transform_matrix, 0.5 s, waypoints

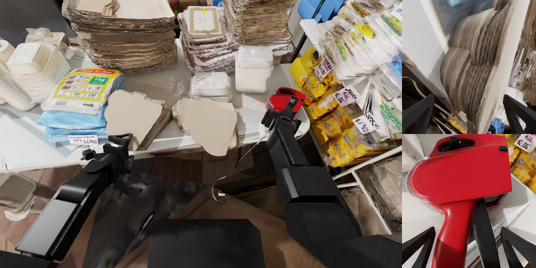R 641 -308 27, 67 -36 -65, -48 -88 0, 85. L 495 276 75, 81 -21 -54, 53 -12 84, 89. Base. Camera 219 26 648, 50 0 -87, -1 -100 0
right matrix: 0.567 -0.478 0.671 0.641 -0.312 -0.878 -0.362 -0.308 0.762 -0.004 -0.647 0.027; gripper: 0.085
left matrix: 0.245 0.528 0.813 0.495 0.970 -0.124 -0.211 0.276 -0.011 0.840 -0.543 0.075; gripper: 0.089
base: 0.000 0.000 0.000

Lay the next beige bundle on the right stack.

right gripper: 0.086
left matrix: 0.241 0.506 0.828 0.464 0.970 -0.105 -0.219 0.281 -0.024 0.856 -0.517 0.066; gripper: 0.090
